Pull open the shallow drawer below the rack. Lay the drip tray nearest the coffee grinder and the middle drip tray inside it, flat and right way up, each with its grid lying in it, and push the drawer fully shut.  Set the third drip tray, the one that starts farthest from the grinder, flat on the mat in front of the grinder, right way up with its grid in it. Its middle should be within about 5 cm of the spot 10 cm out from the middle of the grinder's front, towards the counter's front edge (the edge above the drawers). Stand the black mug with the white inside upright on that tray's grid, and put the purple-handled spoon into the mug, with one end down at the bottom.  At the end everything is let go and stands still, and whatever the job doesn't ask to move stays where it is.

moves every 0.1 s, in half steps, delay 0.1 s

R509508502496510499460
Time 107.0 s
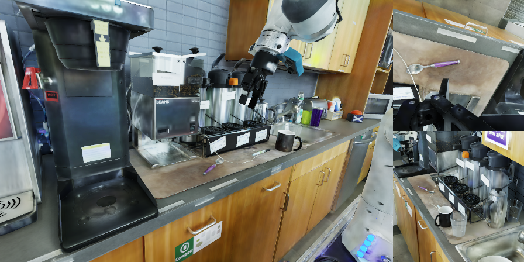C516 R535525395470595491446475419087e647449324

R515516505491522498460
R540538514478552494460
R557556521468578494460
R577574527458602492460
R588582529453618491460
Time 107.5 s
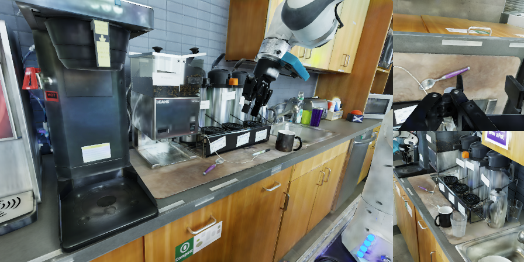C516 R542532398471595488423469444046e645449322

R592588530451628490460
R592588532451632490464
R590590532451634490474
R588592533451634490484
R589596535449634488493
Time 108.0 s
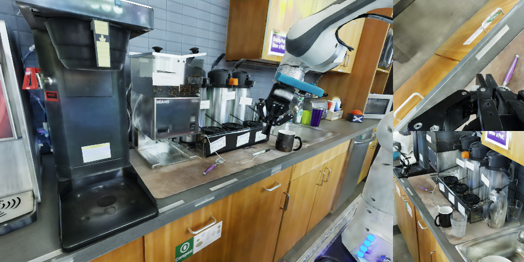C516 R559548403468593483406471519003e639449317

R588598539449634488500
R586600542447636489500
R585604544445636491500
R585608546445636493500
R586612550444634495500
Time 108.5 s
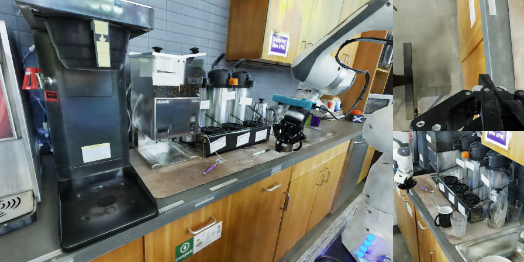C516 R576566410461591484453496588000e629446322

R585618554445634501500
R581624559446634507500
R572624561455624517500
R562624563464612526500
R542608563486584533500
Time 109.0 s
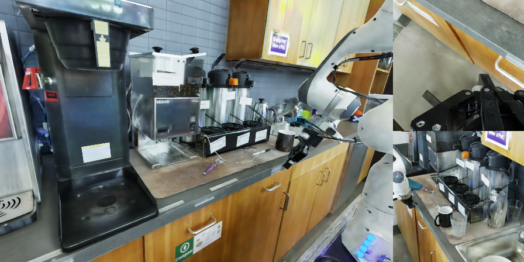C516 R590588418443582497538529588000e622442347

R524594567506560538500
R512572557517536531500
R502550549520522527500
R502528540514512518500
R503512532510506510500
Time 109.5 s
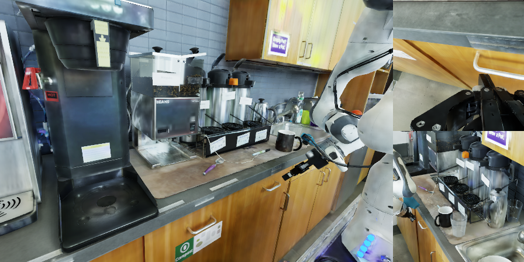C516 R593600424432571517554534577000e620445371

R501500526507504507500
R499494523505502505500
R498492519505502505500
R499494516505504505500
R500496512
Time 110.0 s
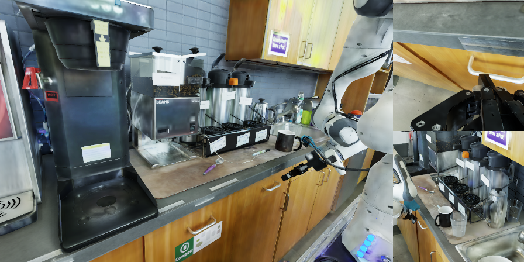C516 R593601426430569519554534577000e619447376

R502498508
hold
hold
hold
hold
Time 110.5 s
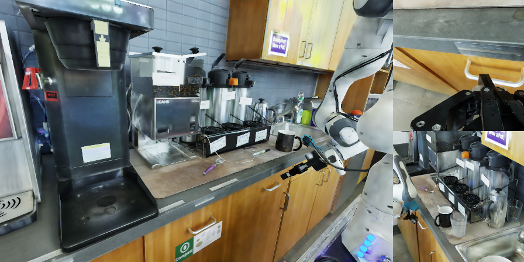C516 R593601428429567521555533577000e619447377

hold
R491516508
R484532520
R470560535
R458586545
R459588539495494497500
R465584528493494497500
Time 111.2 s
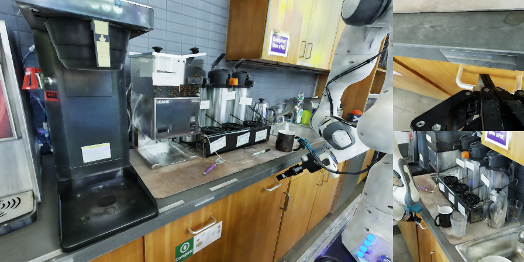C516 R589608434429566524556532576000e616452385

R477560515495494497500
R485536507
R497520496493498493500
R503510487488498490500
R520510459476496484500
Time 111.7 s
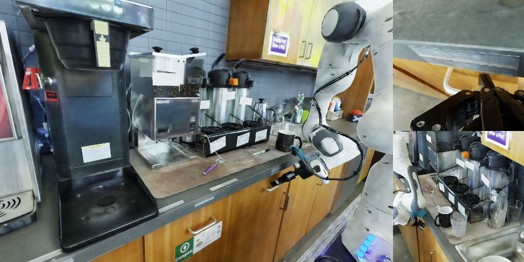C516 R587615436429567522555533577000e613458395

R540514435465494479500
R567516397456492472500
R591518365453492469500
R612518338457494468500
R627518321459494468500
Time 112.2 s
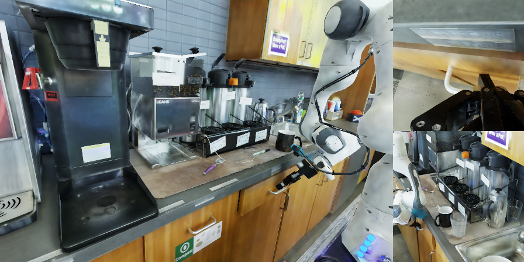C516 R595616427434575506556543571000e614456393

R623518324463496471500
R613514336468496474500
R584508371475496479500
R560500404482496483500
R533494440487498488500
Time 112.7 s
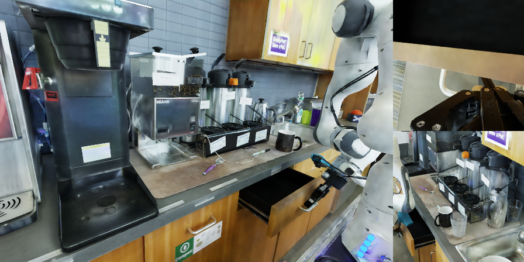C516 R613619403442581493560548564000e618454390

R515494462492498491500
R518476476494496493500
R527460480494496493500
R551424488494498493500
R568392494499500494500
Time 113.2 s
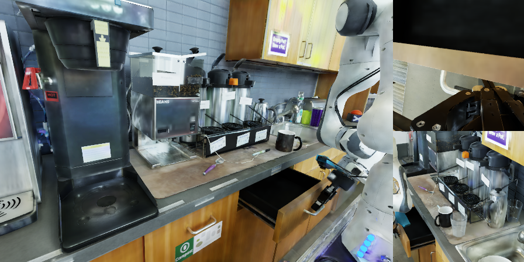C516 R617617401444582488559550563000e621452384

R560378502503496495500
R538378506510494498500
R484372522518472500500
R448370533522450499500
R417354546528424496500
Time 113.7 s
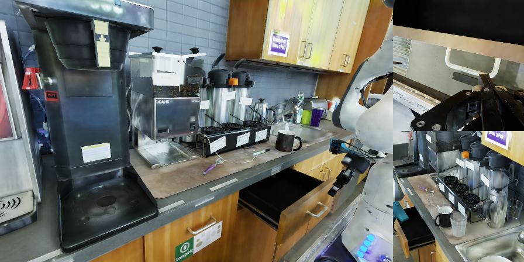C516 R626598402448583482551547572000e629444359

R403342553533406491500
R396338560534398489500
R393338567536394488500
R386352572536396486500
R383368577536398486500
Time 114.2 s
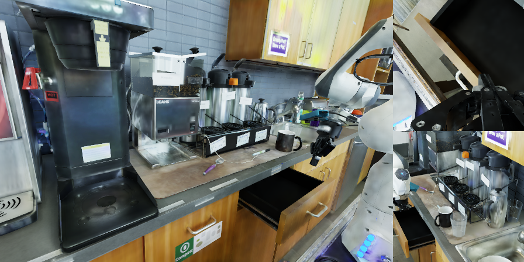C516 R606571414465589472498529596000e630442337

R370392584536402486500
R362408592534404487500
R351428600532410487500
R342444608530414486500
R336462617530422486500
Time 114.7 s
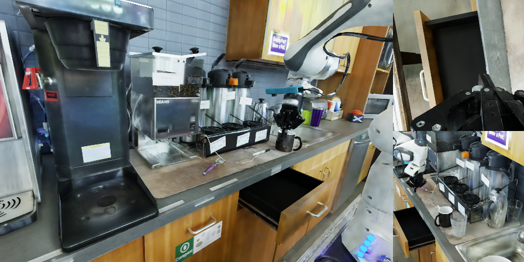C516 R582555427483596478450511586000e628442338

R330476627530428486500
R329484631530432488500
R327488633530434488500
R347488621529442490500
R363488608527450492500
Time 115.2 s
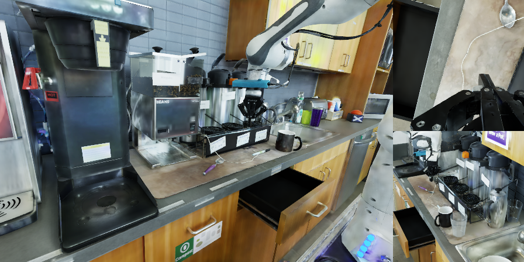C516 R553550445496599489418503557000e614442355

R397488584521464494500
R424486567518472496500
R450484547514482497500
R468484533512488498500
R480484521510492498500
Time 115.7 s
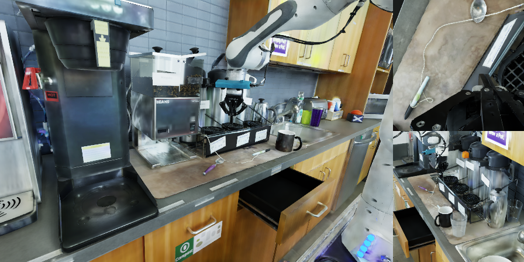C516 R538550456499600496409501542000e604445366

R482484514510494498500
R484484511508496498500
R484484511508496498500
R486488509508496498500
R489492506
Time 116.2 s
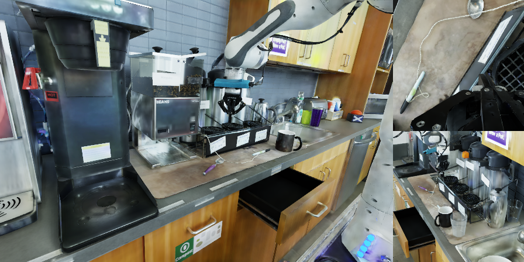C516 R536549458500600498408501539000e603445367

R495498503
hold
hold
hold
hold
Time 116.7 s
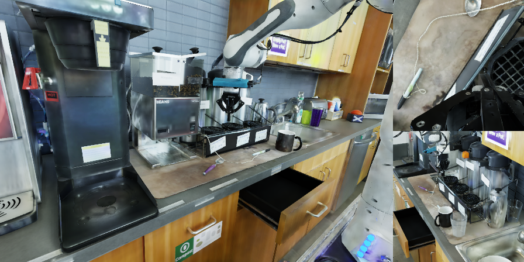C516 R535548458501600500408501538000e603445366

hold
hold
R491506506500502502517
R480510514500502502517
R475512519500502500515
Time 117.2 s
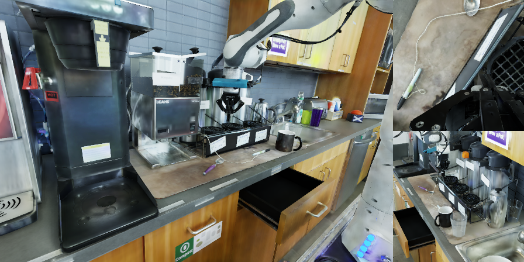C516 R535549459500600501408500539012e603446367

R470514523498500500506
R475528517
R480544512
R487554507
R490558502
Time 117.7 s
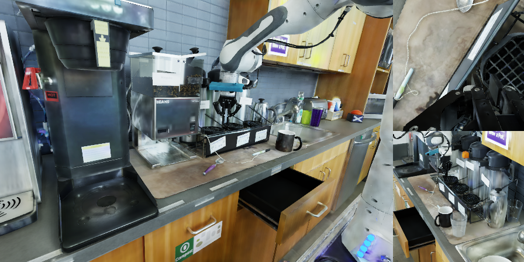C516 R532553462501600501408500539018e600447370

R493550497
R495542495
R496526493
R498512490
R500504490
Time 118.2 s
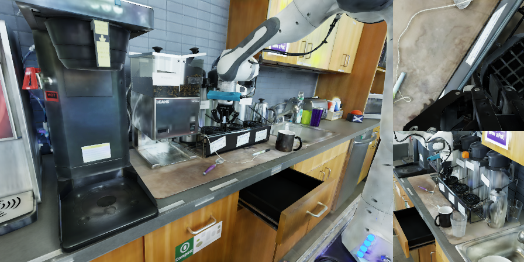C516 R531561463501600500408501539018e597449374

R500504490
R500504490
R500504490
R500504490
R500504490
R500504490
R500504490
R500504490
R500504492
